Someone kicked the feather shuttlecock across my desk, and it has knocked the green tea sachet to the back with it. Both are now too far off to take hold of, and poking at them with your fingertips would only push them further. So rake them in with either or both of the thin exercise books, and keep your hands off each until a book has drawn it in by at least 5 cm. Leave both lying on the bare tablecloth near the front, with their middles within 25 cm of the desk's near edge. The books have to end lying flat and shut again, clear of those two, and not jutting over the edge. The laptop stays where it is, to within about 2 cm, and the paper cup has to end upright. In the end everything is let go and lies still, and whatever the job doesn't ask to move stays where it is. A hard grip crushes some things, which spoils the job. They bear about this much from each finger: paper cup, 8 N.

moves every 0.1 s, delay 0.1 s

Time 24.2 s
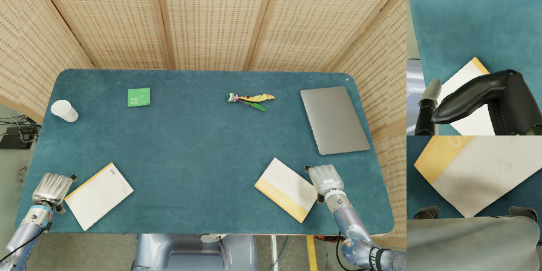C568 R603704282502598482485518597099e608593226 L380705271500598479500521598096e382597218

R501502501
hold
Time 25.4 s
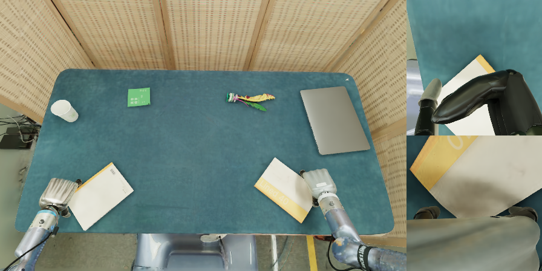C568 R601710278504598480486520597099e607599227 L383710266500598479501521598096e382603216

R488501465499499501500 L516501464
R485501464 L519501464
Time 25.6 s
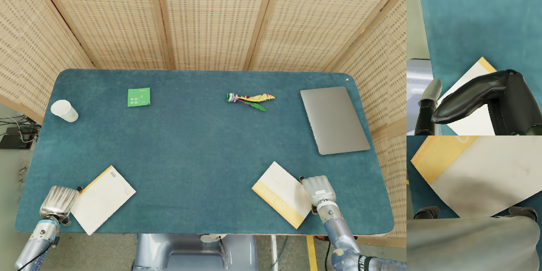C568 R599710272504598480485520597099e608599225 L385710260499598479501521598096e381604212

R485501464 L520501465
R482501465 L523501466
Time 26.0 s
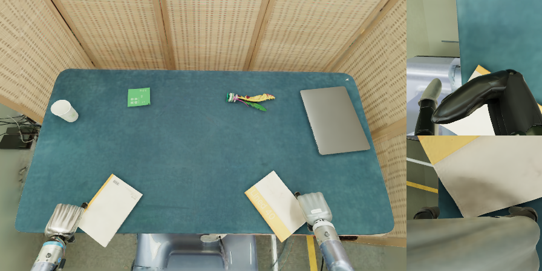C568 R593711258504598480485521597099e610603219 L393710246499598480501521598096e381607205

R479500467 L528501469
R477500469 L530501472
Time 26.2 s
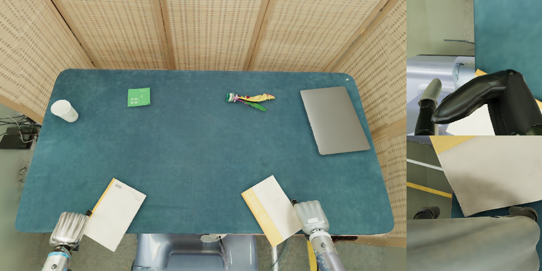C568 R589710251504598480484521596099e610606216 L398710240498598480501520598096e381610201

R475501469 L531501473
R473501471 L528501478
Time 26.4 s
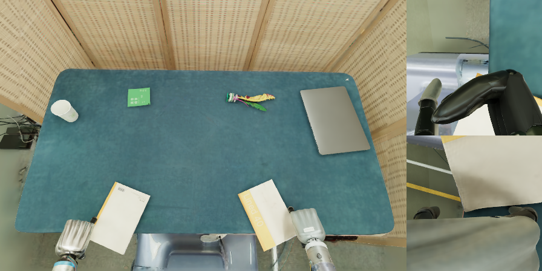C568 R585710245504598480483520596099e610611213 L404710235498598480501520598096e382614197

R473501472 L524501482499500498500
R475501478499500501500 L514501490
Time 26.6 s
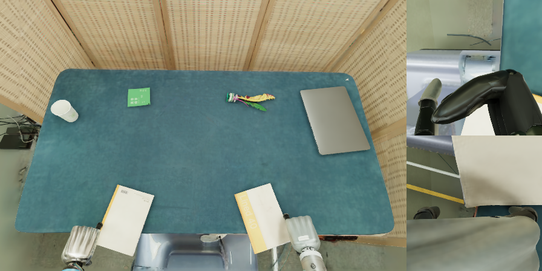C568 R580710240504598480483521596099e609615209 L409710231498598480501520598096e383616194

R479501482 L506501495
R488500490 L502501498
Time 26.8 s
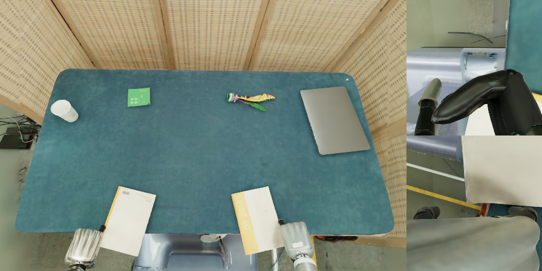C568 R575711236505598479483521596099e608619207 L411710230499598480502520598096e384618193

R495500496 L502501498
L502501498
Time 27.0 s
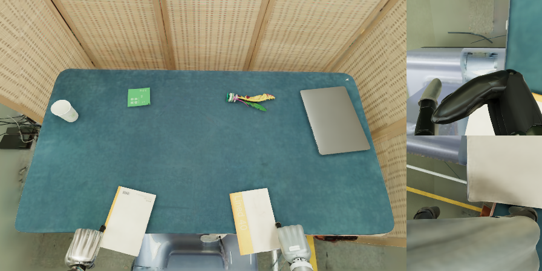C568 R573711234504598479483521596099e607621206 L411710230499598480502520598096e384618193

L502501498
L501501498
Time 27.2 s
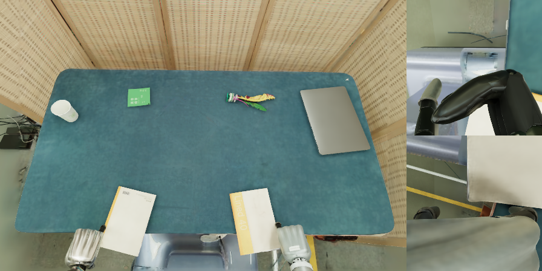C568 R573711234504598479483521596099e607621206 L411710230499598479502521598096e384618193

L501500498
hold
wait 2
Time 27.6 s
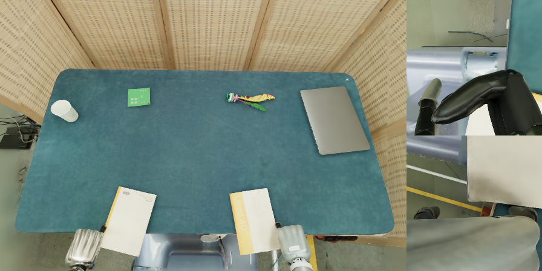C568 R573711234504598479483521596099e607621206 L411710229500598479502521598096e384617192

hold
R503492500 L497493500
R505485500501501501500 L494485501500499499500
R507487500503508506494 L492485503503493494500
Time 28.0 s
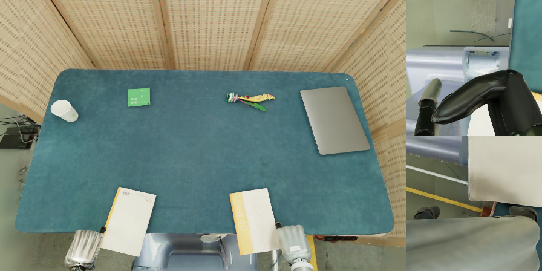C568 R573709234503598479483521596099e608620205 L411709228501597478501522597096e383616192

R506493497504515512494 L493489504505488490500
R506497493506525519493 L491493501506479482493
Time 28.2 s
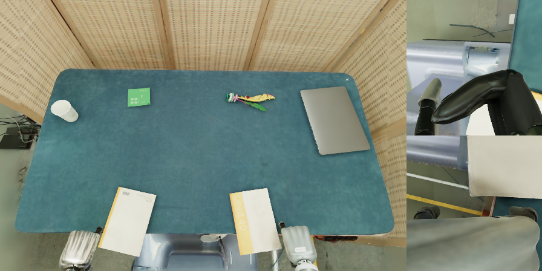C568 R574706234494598482490518598097e609618203 L411706228509597479497521598096e382613192

R505499491507533525495 L491495499508471475493
R504502487506535528493 L490497495507469473492
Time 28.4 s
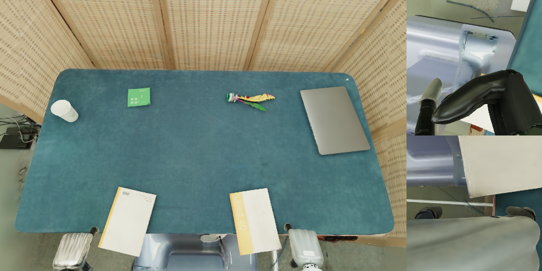C568 R574706232474596490508513599092e610616197 L410706228529595486482519597093e382612189

R502503485506534530495 L493499493506469470500
R500506482505533531492 L495502490504469470493
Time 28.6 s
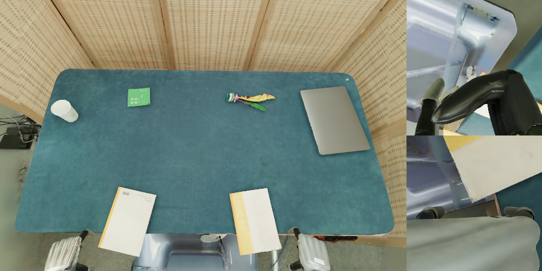C568 R574706230452587505532513594087e610616190 L409705226551586500465521591087e382611185

R498507481504532530494 L498505488503470470495
R494508481503532531493 L502507487503471470493
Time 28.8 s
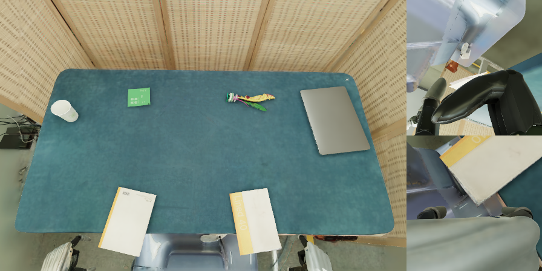C568 R574707227436573522551519584082e610615183 L409706223569571516450530582082e383610181

R491509481503532532495 L504508487502471470495
R489511481502530532493 L507508488501471468492
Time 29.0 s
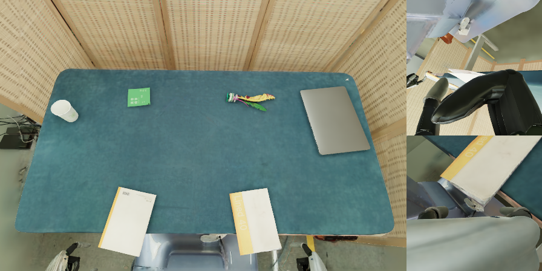C568 R573708223428555542564531570076e609615178 L410708220578553534442541570077e384611178

R487511482502530533495 L508509489501472468495
R485511485502529534492 L511510490500473469493
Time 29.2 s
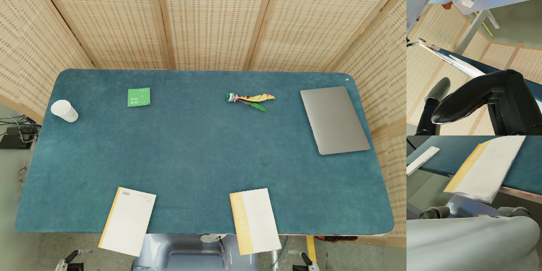C568 R570710220429536560570546555071e607616173 L412709218579533552440556557070e385612176

R484511486502528534495 L513510492500473468495
R483511490502528535493 L514509496501473467493
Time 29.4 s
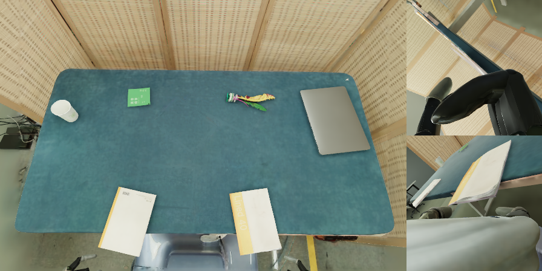C568 R568712218438516577566563540065e604617170 L414712215572514568444570544065e386613174

R480511492502527536494 L516509498501474467500
R478509497503525536492 L519507503501475466494
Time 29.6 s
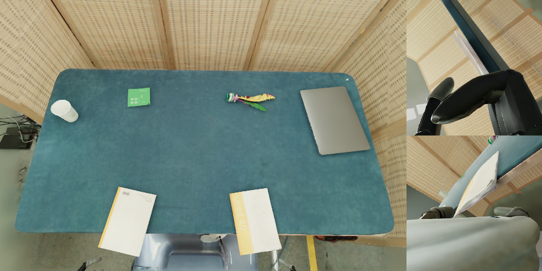C568 R565714216455500589554579528060e602620168 L417713214557497582455583534059e388616173

R478507501504525536495 L520506506501476466500
R478504506505522535494 L520503510502479468494
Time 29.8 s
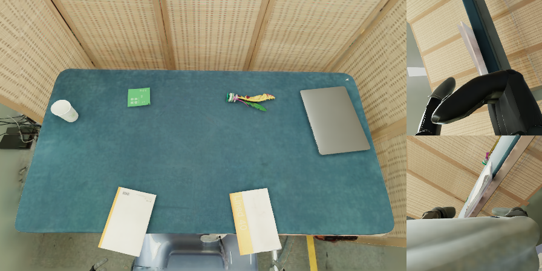C568 R561715216477487596536591521054e599624167 L421715215536485592472592526054e389619173

R478502509506519534500 L520501513503481469500
R484500509506512525500 L515499512504488478500
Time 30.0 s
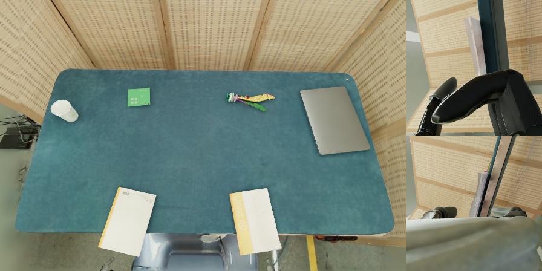C568 R558716217499481598514597519050e595628167 L424716216515478596491597524049e391622174

R488498508505507516500 L512498509503494487500
R494499504502503507500 L504497507502497494500
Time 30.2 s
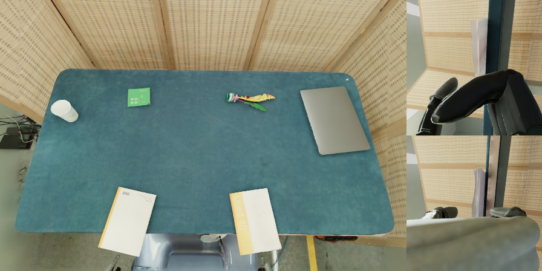C568 R555716219511478597500597523049e593632169 L427716218503475597503597525048e392624175

R496499502 L501497505
L499498504
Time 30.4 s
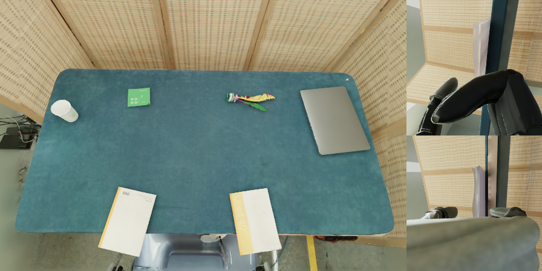C568 R554715220514477596496597524049e592633169 L428716218501475597506597525048e392625175

L499498503
L499498504
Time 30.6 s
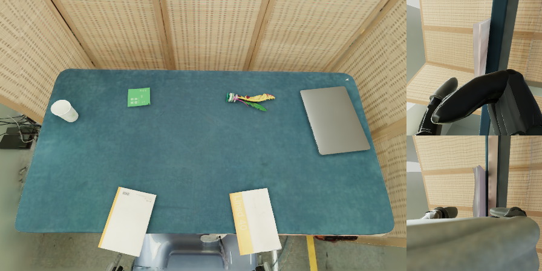C568 R554715220514477596496597524049e592633169 L428716218501474597506596525048e392625175

L498498504
L499498503
L499498502
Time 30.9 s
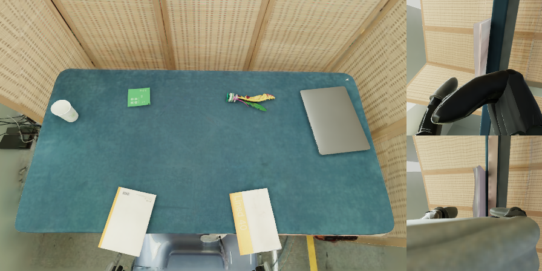C568 R554715220513477596496597524049e592633169 L428716219501474597506596526048e392625175

hold
hold
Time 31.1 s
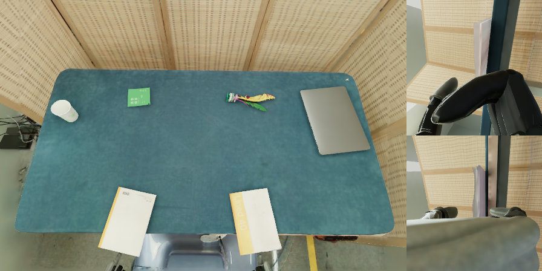C568 R554715220513477596496597524049e592633169 L428716219501473596506596526048e392625175

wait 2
R499500507503500500495 L502500507503500500500
R497500514506500501495 L503500513506500499500
R496499520509500501500 L505500519509500498494
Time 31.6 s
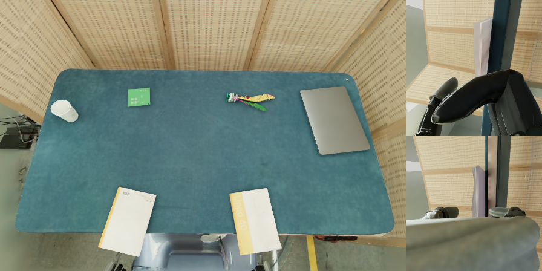C568 R554716221513475596496597526045e591634170 L428715221501471596506595529048e393626176

R495499523510500501500 L506500521510500498494
R495499521509500501496 L507500520509500498500
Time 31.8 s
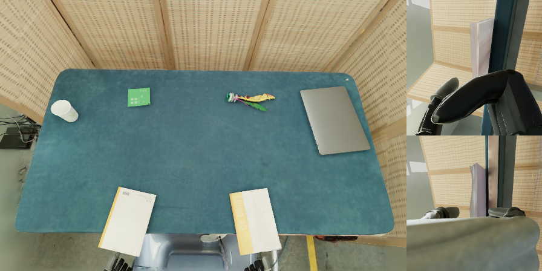C568 R553716225514469594495595532044e589637171 L429715225500465594507593535043e394629176

R495499519508500501495 L506500517507500498500
R498499511505500501462 L503500509504500499462
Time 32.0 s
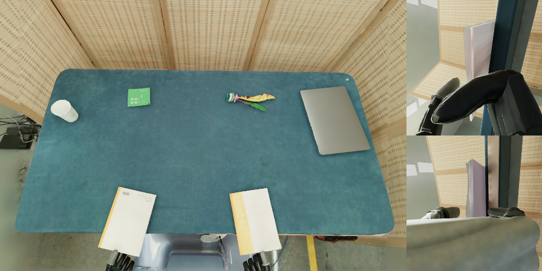C568 R552716229514464592494593537040e586640173 L430715229500459591509591541041e397632177

R499499505502500500464 L501500503501500500462
R500500501501500500491 L500501500500500500494
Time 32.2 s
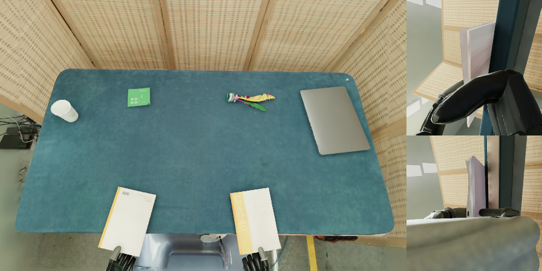C568 R552716231514461591494592540014e585641174 L431715230500457590509590543010e397634178

R500499501501501500491
R500499500500501500491
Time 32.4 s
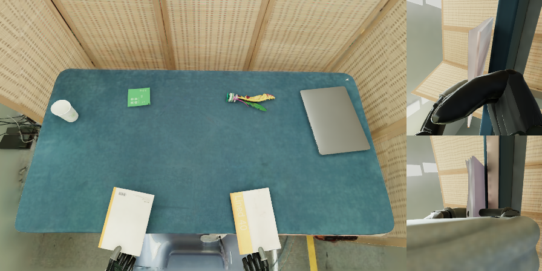C568 R552716231514461591494591540014e585641174 L431715230500457590509590543009e398634178

hold
hold
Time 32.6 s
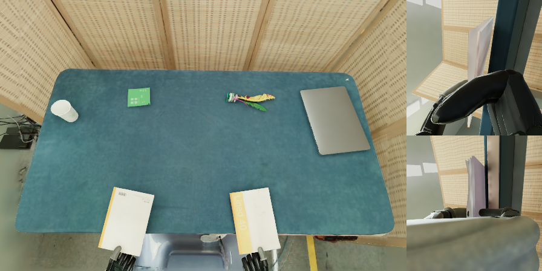C568 R551716231514461591494591540014e585641174 L431715230500457590509590543009e398634178

hold
hold
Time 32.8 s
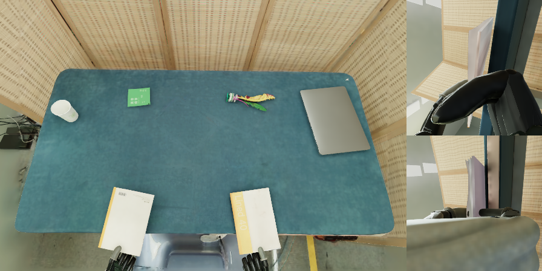C568 R552716231515461591494592540014e585641174 L431715230500457590509590543009e397634178

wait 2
R500489501 L500490500
R500478501 L500480500
R501472504500497493491 L498474502500501506496
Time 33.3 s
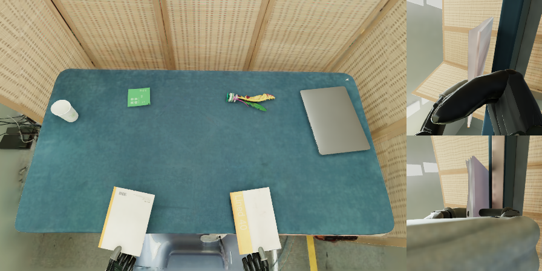C568 R551713232514461591495591540014e587639173 L431713231500457590510590543009e396632178

R501471507501495485491 L496473505500502513496
R501467515502493476491 L495470512502505521496
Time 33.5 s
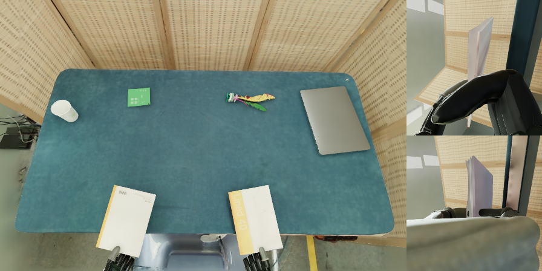C568 R551707233507459591501591541014e591635172 L432707231506456590505590544009e393628177

R500464521502490468491 L495468518503507528496
R501464527503489466491 L494467526504507531496
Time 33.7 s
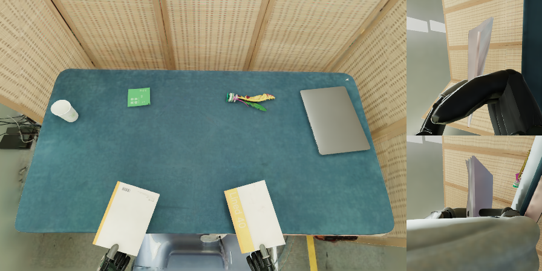C568 R550700236490457590518588544014e595631170 L432701234520456588491588546009e391623175

R501466529503489467491 L494467530504508531496
R500468533504489467491 L495469534504508531496
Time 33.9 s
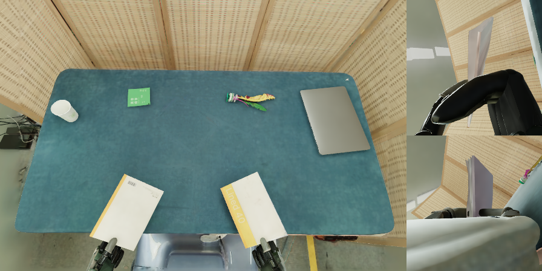C568 R550693242470461587536580549014e598627169 L432694240537460584474582550009e389620174

R501469536506489467491 L496471536505508531496
R499471539507488466491 L498472540506509530496
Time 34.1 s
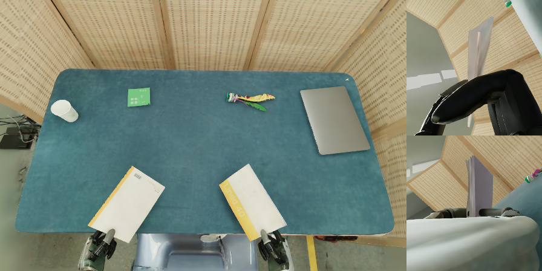C568 R549687248452468582551566555014e599625169 L431688247552469580459573555009e388618175

R497472541507487466491 L499474542506509530496
R497475543507488467491 L500475544506508529496
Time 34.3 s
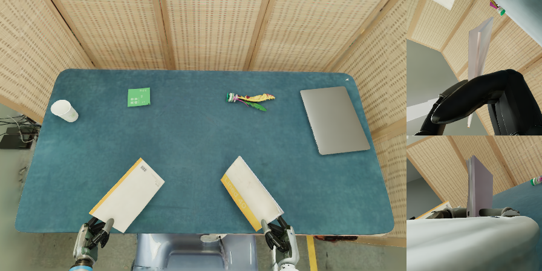C568 R549681256437480575560548563014e600626173 L431683255564480574448559561009e388620178

R496476544507488467491 L500477545505508529496
R495479545507488467491 L501479546505508530496
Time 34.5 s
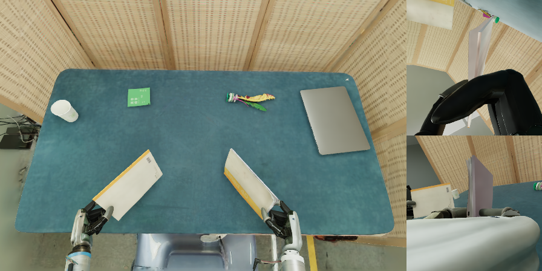C568 R549677264427495568564529571014e601628178 L431678264572493569440544567009e388623184

R494480546507487466491 L502480546505508530496
R493482546507488466491 L503481546505508530496
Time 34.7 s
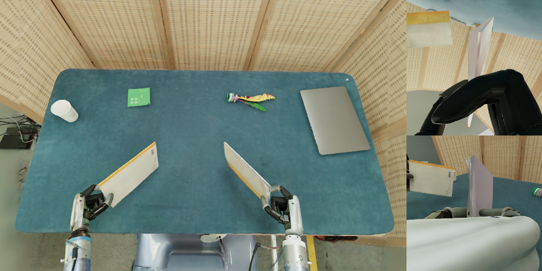C568 R548674273421513561562509578014e601630186 L431675273577509564436527572009e388626191

R493484546507488466491 L503482547504508530496
R493487546506487466491 L503484547503508531496
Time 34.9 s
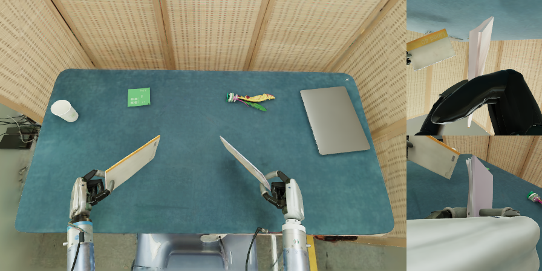C568 R547671283422531554554490583014e601631196 L432671283576525559437510577009e389628200

R494489546505487464491 L504486547503508532496
R493491546505487463491 L504488547502508532496
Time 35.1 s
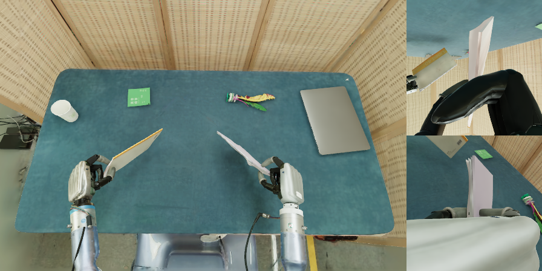C568 R546669292428550548541474587014e601629207 L432668292572543555441494581009e391628210

R492492546505487464491 L505488546501507533496
R493494544503488465491 L504489546500507534496
